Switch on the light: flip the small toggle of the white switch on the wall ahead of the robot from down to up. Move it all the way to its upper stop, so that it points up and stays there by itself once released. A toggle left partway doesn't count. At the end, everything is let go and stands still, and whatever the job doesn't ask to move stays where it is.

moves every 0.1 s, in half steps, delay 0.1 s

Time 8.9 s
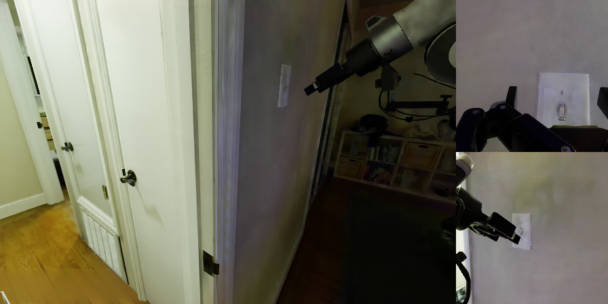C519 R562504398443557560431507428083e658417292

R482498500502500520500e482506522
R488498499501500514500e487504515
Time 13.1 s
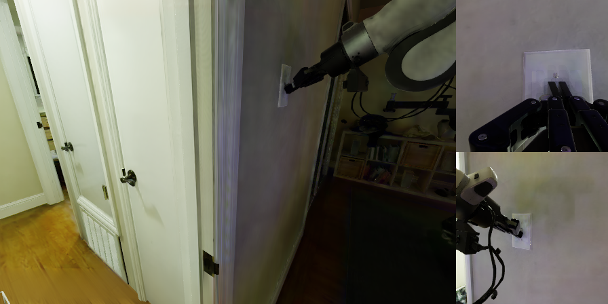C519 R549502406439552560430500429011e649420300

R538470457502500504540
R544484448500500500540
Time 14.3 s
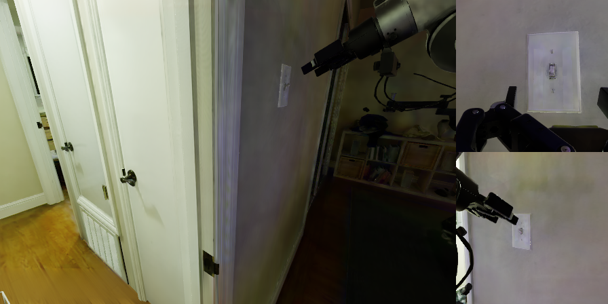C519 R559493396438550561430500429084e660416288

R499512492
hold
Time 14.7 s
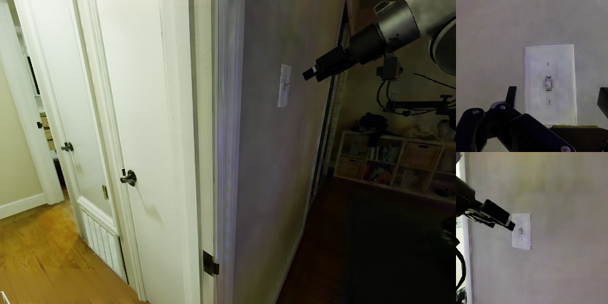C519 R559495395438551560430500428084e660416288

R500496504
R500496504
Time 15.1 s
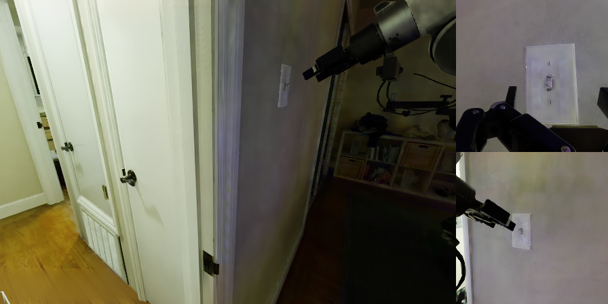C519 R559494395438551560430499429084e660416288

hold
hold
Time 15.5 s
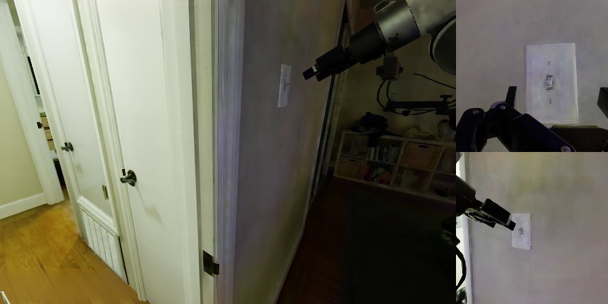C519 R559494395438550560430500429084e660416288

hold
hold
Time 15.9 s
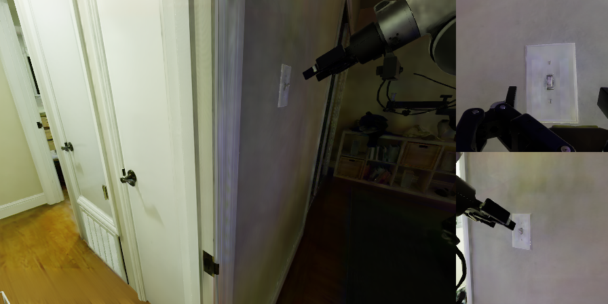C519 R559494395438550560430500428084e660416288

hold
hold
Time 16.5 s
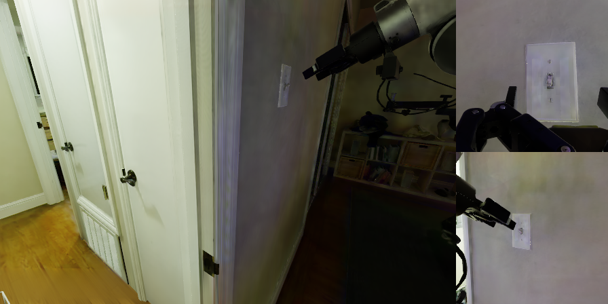C519 R559494395438550560430500428084e660416288

hold
hold
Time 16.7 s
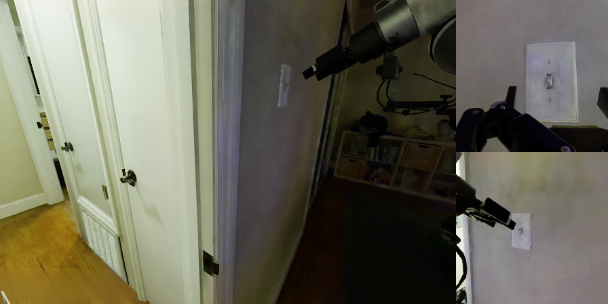C519 R559494395438550560430500428084e660416288

done
